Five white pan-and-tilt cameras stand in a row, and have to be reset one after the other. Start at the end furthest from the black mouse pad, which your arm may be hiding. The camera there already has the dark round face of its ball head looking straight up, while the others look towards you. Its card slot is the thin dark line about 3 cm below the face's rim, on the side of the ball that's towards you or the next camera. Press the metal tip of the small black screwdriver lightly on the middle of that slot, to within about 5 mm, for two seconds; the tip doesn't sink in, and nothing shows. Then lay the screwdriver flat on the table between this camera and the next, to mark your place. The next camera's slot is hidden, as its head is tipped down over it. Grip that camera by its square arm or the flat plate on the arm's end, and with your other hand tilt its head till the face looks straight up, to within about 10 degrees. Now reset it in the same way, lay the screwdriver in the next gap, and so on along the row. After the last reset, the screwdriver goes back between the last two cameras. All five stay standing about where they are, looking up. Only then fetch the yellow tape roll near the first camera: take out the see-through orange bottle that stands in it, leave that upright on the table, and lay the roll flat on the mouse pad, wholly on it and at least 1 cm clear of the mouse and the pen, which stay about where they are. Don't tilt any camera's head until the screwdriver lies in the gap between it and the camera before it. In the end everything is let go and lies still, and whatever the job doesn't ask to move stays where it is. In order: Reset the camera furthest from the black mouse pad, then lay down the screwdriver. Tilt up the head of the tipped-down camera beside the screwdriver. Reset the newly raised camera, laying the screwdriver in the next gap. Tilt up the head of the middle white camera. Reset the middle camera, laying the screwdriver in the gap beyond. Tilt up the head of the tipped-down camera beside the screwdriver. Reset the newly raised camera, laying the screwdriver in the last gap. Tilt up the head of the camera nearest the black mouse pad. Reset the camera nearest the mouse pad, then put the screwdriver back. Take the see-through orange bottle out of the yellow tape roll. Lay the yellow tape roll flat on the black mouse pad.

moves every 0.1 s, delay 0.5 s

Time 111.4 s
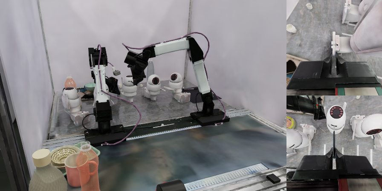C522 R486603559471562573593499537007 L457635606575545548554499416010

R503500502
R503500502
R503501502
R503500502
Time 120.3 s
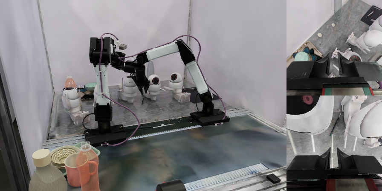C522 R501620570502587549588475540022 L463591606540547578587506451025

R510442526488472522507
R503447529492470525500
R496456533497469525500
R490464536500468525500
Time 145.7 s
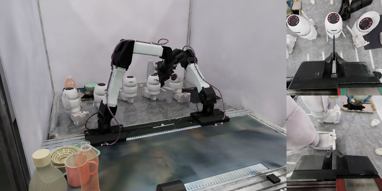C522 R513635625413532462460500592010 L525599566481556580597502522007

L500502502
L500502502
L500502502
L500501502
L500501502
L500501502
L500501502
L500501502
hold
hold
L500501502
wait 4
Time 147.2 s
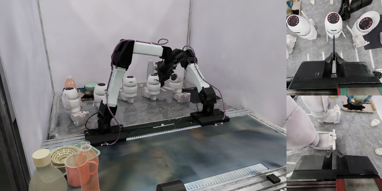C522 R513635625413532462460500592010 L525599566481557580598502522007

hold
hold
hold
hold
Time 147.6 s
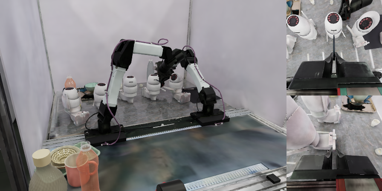C522 R513635625413532462460500592010 L525599566481557580598502522007

hold
hold
hold
hold
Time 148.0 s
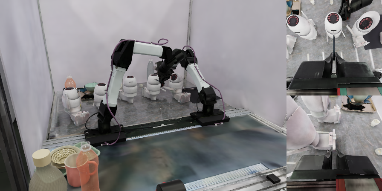C522 R513635625413532462460500592010 L525599566481557580598502522007

hold
hold
hold
hold
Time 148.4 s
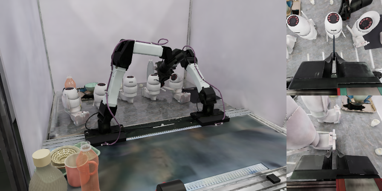C522 R513635625413532462460500592010 L525599566481557580598502522007

hold
L499501495500498501493
L499500489
L517500489503503499493
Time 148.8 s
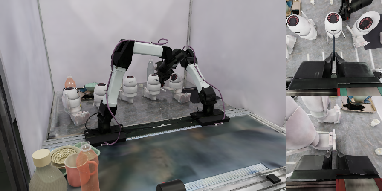C522 R513635625413532462460500592010 L525599566481557580598502522007

L536500489506508498493
R500500500500500500514 L549510495508513498493
R500500500500500500511 L558521500510517499493
R500500500500500500520 L553538505510517502493
R499499502502500501509 L548548509510515503493
R499499503503500501507 L540550509510511502493
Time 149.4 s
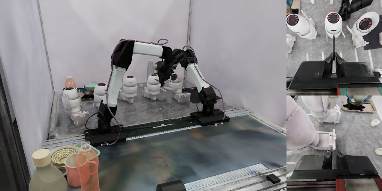C522 R513635625413532462460500592010 L527598566482556581598499522007

R499499503503500502500 L534549507510509500493
R501489505503500502500 L525550507509505500493
R503480506504499502500 L518551509509501501493
R506471507503499502500 L509545519508496502493
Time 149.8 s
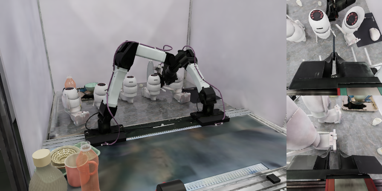C522 R514635624413532461460503592029 L539608567494551586600498508007

R506463508504499502500 L500539526507492503493
R512460513496504495500 L494526532507489502493
R519461516488509488500 L493513539507488500493
R523468525484515482500 L500502536508490498493
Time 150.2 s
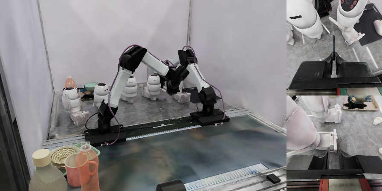C522 R514634623414532461460504592030 L545628572498545589600500502007

R525483529481518479500 L505499530507493498493
R527501525477521476500 L506502519506496499493
R527511523476522476500 L507506513504498501493
R529512517476523476500 L505506509503499501493
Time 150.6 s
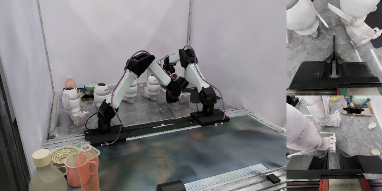C522 R515623627413532462461504592030 L541640579490544589599504510007

R529507518478523477500 L506504508
R530504516480524478500 L506502504502500501515
R530502514481524479500 L507502502501500501515
R533504508480524479500 L508502499501500502514
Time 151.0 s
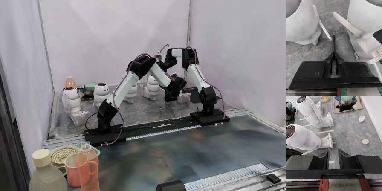C522 R522617636414543472483527595030 L540642588485540590599501516007

R533500507482524479500 L509502498
R535496505484524479500 L508502497
R535492504485524479500 L508502496
R537488502486524479500 L506502496
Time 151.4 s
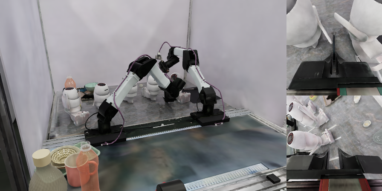C522 R528618639418553479506545589030 L539643590484539591599501517020

R538484499487525479500 L504502496
R540481498489525479500 L502502495
R542479497490525479500 L502502495
R543481496490525479500 L501502495
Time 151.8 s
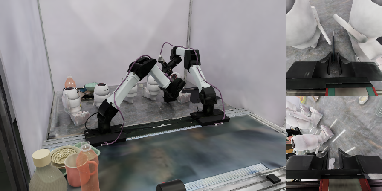C522 R536621639425564484534558574030 L540643591484539591599500517021

R545487495490525479500 L501502497
R546492491489526479500 L500502498
R547493490489526478500 L500502499
R547491490491526478500 L500502499
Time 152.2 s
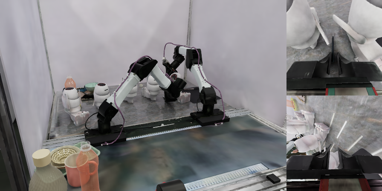C522 R546619638435575488559561553030 L540643591483538591598501518021

R546490492493526478500 L500502499
R546491488493527478500 L500502499
R545491488493528478500 L500502499
R543492486494528479500 L500502499
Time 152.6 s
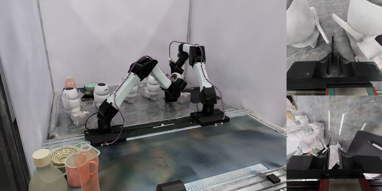C522 R557619634446584489579555528030 L541643591483537591598502518021

R541492486495529479500 L500502499
R537494482495530480500 L500502499
R533493482496530481500 L500502499
R528494480497531482500 L500502499
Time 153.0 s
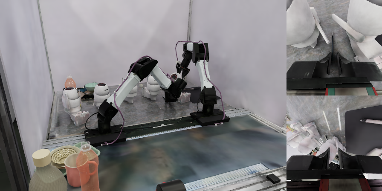C522 R569618629461591488592539497030 L541643591483538591598502518021

R524495479498532483500 L500502499
R520498476498533484500 L500502499
R516499475498533485500 L500502499
R513504475499534486500
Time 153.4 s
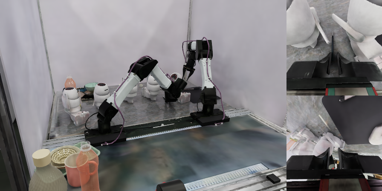C522 R577618621471595486593524471030 L541643591483538591598502518021

R510509474499534486500 L500502499
R507515474500529488500
R506519477501524489500
R506521484502516491500
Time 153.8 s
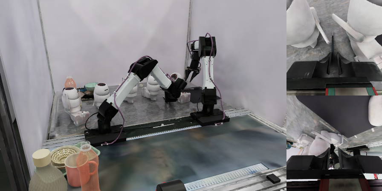C522 R580617611478596485582510444030 L541643591483538591598502518021

R506521489502511492500
R507514498503506493500
R508508504504503494500
R509502508505502494500
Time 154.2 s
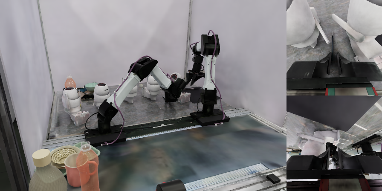C522 R580621598481597484564499423030 L541643591483538591598502518021

R509500507504501494500
R509500505504500494500
R509499504503500494500
R508499503503500495500
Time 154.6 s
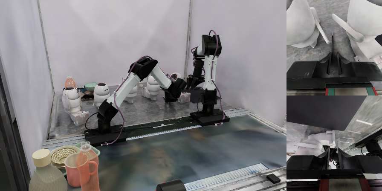C522 R579626594482597483556496418030 L541643591483538591598502518021

R506499502502500496500
R504500501
hold
hold
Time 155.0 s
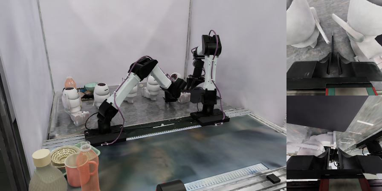C522 R580626595484598485556497417030 L541643591483538591598502518021

hold
hold
hold
R498508501500500501505 L499497498
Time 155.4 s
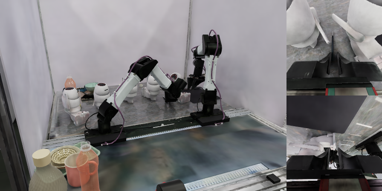C522 R582626595487598487556496417030 L541643591483538591598502518021

R497515502501501501505 L500492496
R496521501501501501506 L501486490
R496523500 L502480483
R495521501 L504473476
R494520500 L505468472
R493518500 L512448483501508492500
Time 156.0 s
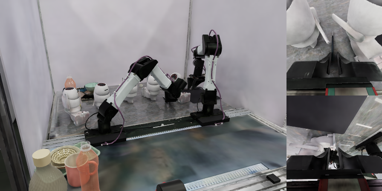C522 R582627596488598488556497417034 L541643591483538591598502518021

R493517498 L520428497501516486500
R494515498498499501500 L520415516505522481500
R494515497497499501500 L521405531510525479500
R495512497497499501500 L515407538516525479500
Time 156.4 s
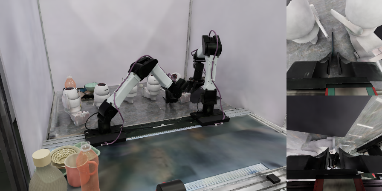C522 R581633595488599489555498416036 L542642582484542589599509513021

R496511496496500501500 L512412540519526482500
R497509496496500501500 L511415533523527483495
R497508497496500501500 L512411527526528483495
R497508497496499501480 L509405523529527483495
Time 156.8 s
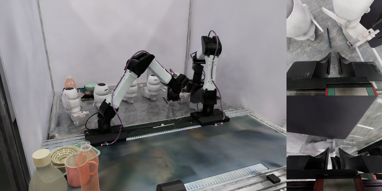C522 R581636595488599490555498416036 L546632579504548588600503495021

R497508497496499501480 L507399522532526482500
R497506497497499501478 L503399521533524482500
R497502499499500501492 L500402519534523483500
R498500499500500501491 L500410522530516485500
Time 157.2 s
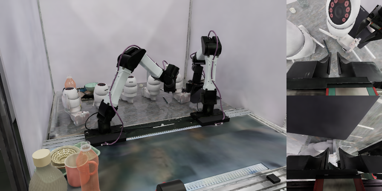C522 R580636595488599490555498416036 L546623586529544585595496470017

R498499499500500501495 L501417525527510486500
R499499499 L502425521522505487500
L502430517520502487500
L502433516518500487500
